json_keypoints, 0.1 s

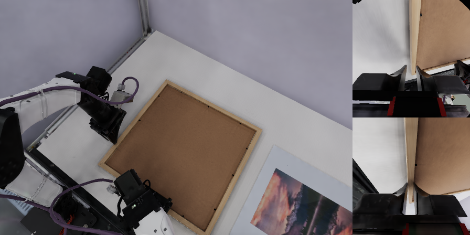R 170 62 22, 19 10 -98, 98 3 19, 17. L 251 335 44, 9 -28 -96, 3 -96 28, 31. Camera 137 -6 756, 37 26 -89, 57 -82 0
{"right": {"points": [147.5, 49.8, 139.4, 152.2, 61.7, 18.7, 188.3, 63.0, 25.8]}, "left": {"points": [239.4, 368.8, 159.2, 251.4, 310.9, 51.7, 249.7, 359.5, 37.3]}}

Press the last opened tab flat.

{"right": {"points": [142.7, 40.8, 118.2, 148.8, 46.6, -2.0, 168.6, 47.6, 0.8]}, "left": {"points": [229.9, 369.7, 157.5, 243.4, 307.3, 52.6, 241.9, 356.0, 36.1]}}
